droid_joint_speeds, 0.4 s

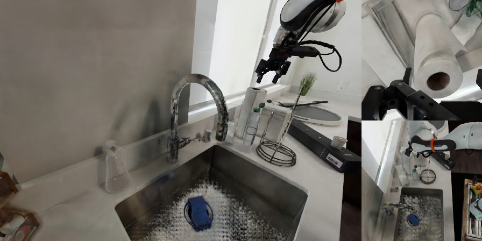R joints -19 13 -3 -101 1 127 -2, 634 -246 319, 19 -7 -98, 34 94 0, 87. Camera 271 487 434, 75 -52 -42, -55 -83 5

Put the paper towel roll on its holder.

[0.00, 0.00, 0.00, 0.00, 0.00, 0.00, 0.00, 0.02]
